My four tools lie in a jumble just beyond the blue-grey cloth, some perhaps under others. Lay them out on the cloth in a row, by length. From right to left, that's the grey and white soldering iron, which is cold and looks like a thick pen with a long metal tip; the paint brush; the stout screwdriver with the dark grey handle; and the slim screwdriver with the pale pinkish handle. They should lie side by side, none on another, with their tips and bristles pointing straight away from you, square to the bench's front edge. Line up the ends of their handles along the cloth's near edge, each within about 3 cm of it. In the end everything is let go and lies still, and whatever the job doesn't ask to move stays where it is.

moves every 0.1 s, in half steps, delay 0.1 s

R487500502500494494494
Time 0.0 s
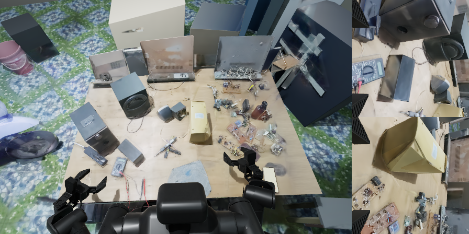C560 R585756340474558577595503530108e585742216 L393758307530558576593500463108e428739197

R474500503500486487494
R442502505502468473480
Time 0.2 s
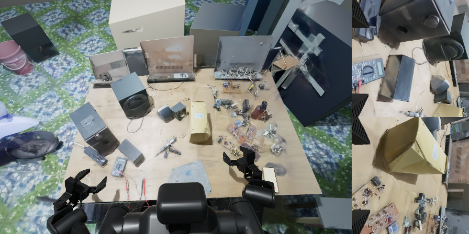C560 R583756341473560576594499534105e589741216 L393758307530558576593500463108e428739197

R418504508502456461482
R401508507503448457471e617448536
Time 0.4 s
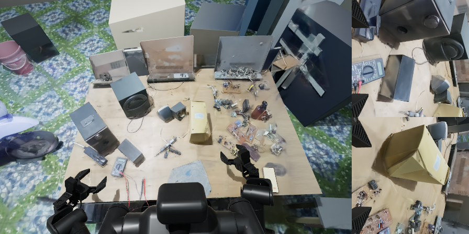C560 R576756342471563572587486548092e598737218 L393758307530558576593500463108e428739197

R398506506505444457478
R401512503507444458471
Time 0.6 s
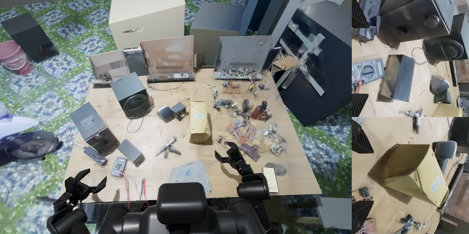C560 R568756343468565569576475560080e606733221 L393758307530558576593500463108e428739197

R401508507511444457479
R406514505514444460472
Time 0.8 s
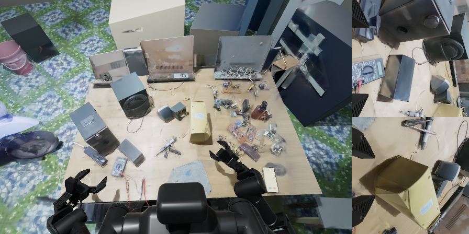C560 R556757343465569563553460574059e618726232 L393758307530558576593500463108e428739197

R410514506516444461480
R422520503518448462475
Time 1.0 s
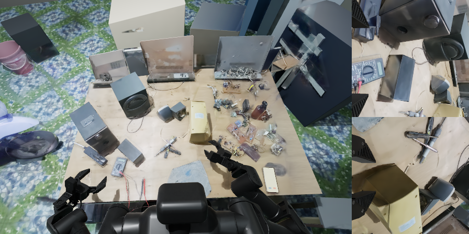C560 R549758344462570561537451579048e624721239 L393758307530558576593500463108e428739197

R427516505521450465483
R430522502521452465490
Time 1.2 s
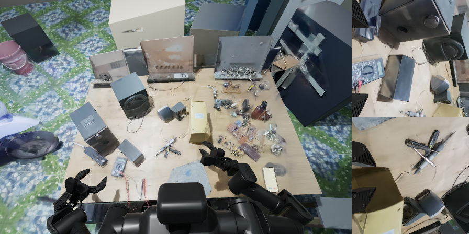C560 R539760345460571558509440579031e628715251 L393758307530558576593500463108e428739197

R430524502522452463500
R430526502524448461500
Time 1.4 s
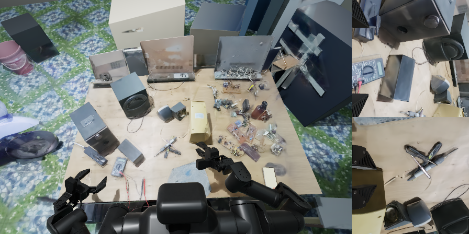C560 R534762345460571558492435575028e628714256 L393758307530558576593500463108e428739197

R432526504526446462500
R440528505526446462500
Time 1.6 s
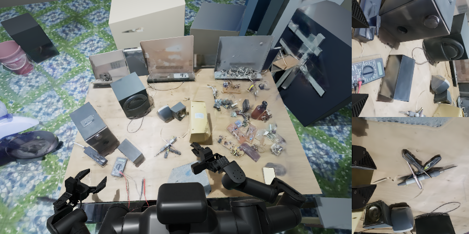C560 R527764345459572556468431565028e626714262 L393758307530558576593500463108e428739197

R442528505526446462500
R449526509526444464500
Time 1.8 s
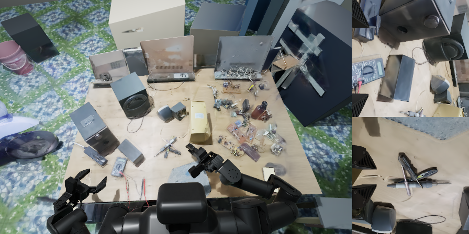C560 R520768345457572554442432545028e623715267 L393758307530558576593500463108e428739197

R450524512523444465500
R461520517523446465500
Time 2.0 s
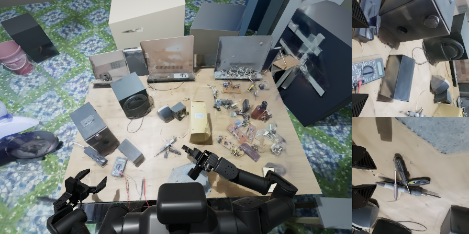C560 R514771346455574551426438525028e621716272 L393758307530558576593500463108e428739197

R459518517523444467500
R465516519521442467500
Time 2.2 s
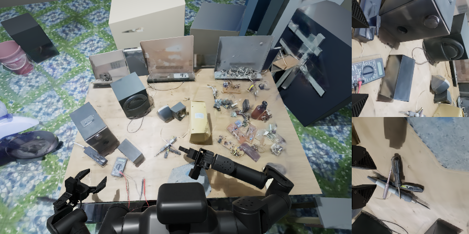C560 R510773347454575547416447503028e618715279 L393758307530558576593500463108e428739197

R465512519518442468500
R468506522518442468500
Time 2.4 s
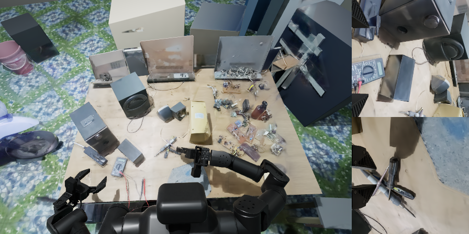C560 R506775347453578541412458480028e613714286 L393758307530558576593500463108e428739197

R469506518516440467500
R472502516512440466500
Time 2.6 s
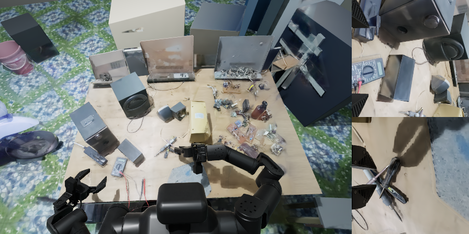C560 R503777348454582535414470458028e607712294 L393758307530558576593500463108e428739197

R472498516511442466500
R472492516507442462500
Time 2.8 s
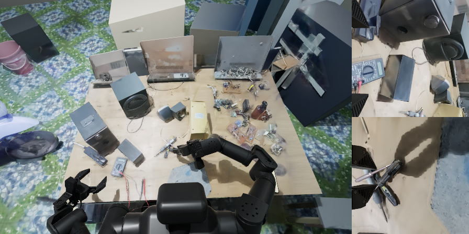C560 R501777349458587527423482439028e598707302 L393758307530558576593500463108e428739197

R476490511504440459500
R478486512500444460500
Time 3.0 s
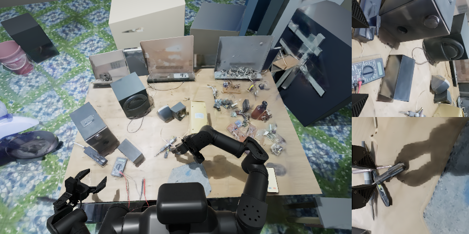C560 R498777349466592519437493423028e587701310 L393758307530558576593500463108e428739197

R482486511495450461500
R487488509495460467500
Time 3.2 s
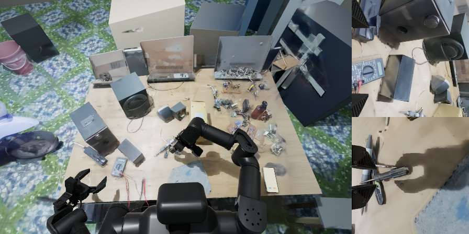C560 R496777349476597511452498412028e574694316 L393758307530558576593500463108e428739197

R491492508496470474500e406418519
R498502506497482482500e440432511
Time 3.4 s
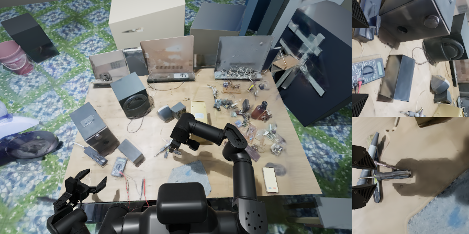C560 R494776348483598504462497407028e564687318 L393758307530558576593500463108e428739197

R507502517504490487500
R508504509502496494500
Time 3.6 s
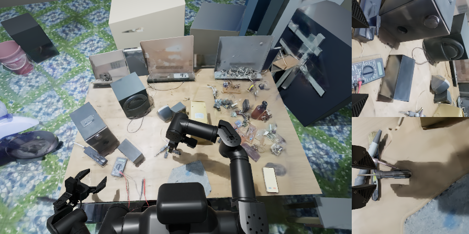C560 R494776350488599505466500406028e560683319 L393758307530558576593500463108e428739197

hold
hold
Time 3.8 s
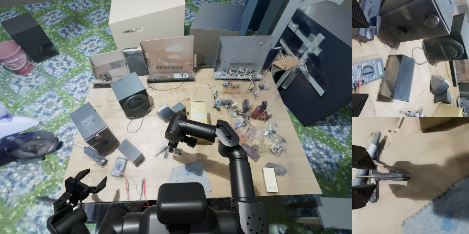C560 R494776350488599505466501406028e559682319 L393758307530558576593500463108e428739197

hold
R497496510501502502500
R491492516505506506500
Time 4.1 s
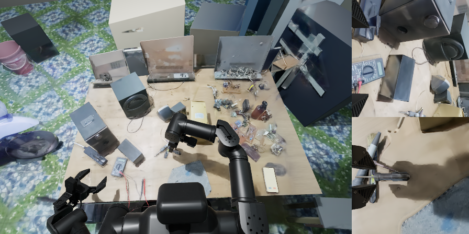C560 R494776350488599505466501406028e559682319 L393758307530558576593500463108e428739197

R476476543510522514500
R464464562514536523500e523496501
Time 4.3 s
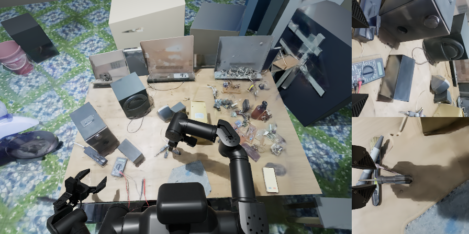C560 R492774354484598511460504408028e561682319 L393758307530558576593500463108e428739197

R466462563510542522500e520494502
R482466559505542516500
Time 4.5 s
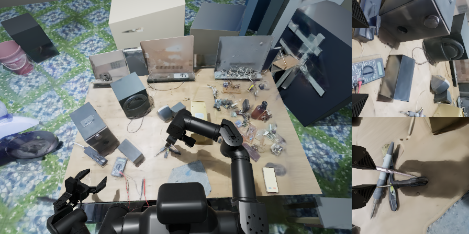C560 R489771359479596516450503414028e562682319 L393758307530558576593500463108e428739197

R484490533500528513500
R493516515498516506500
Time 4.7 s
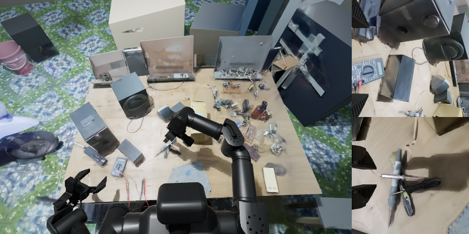C560 R487768365476595521437501422028e563683319 L393758307530558576593500463108e428739197

R498516501499506502500
R497506497
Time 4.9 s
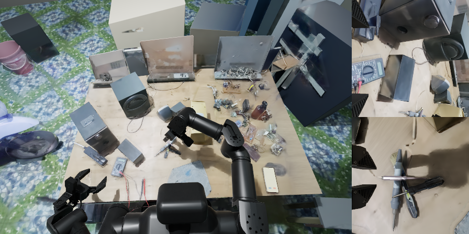C560 R487770366476595522435501424028e563684319 L393758307530558576593500463108e428739197

hold
hold
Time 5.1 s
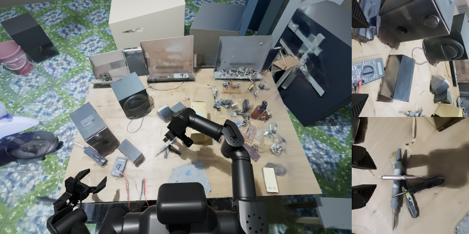C560 R487770365476595522435501424028e564685319 L393758307530558576593500463108e428739197

hold
R498520501498502499500
R496538501497502497500
